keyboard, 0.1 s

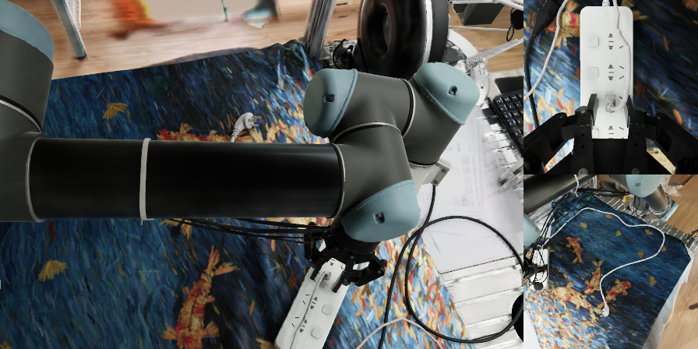R 169 760 196, -19 92 -34, -89 -1 46, 36. Camera 809, 7 89 45, 100 -8 0

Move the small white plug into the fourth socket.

> x36
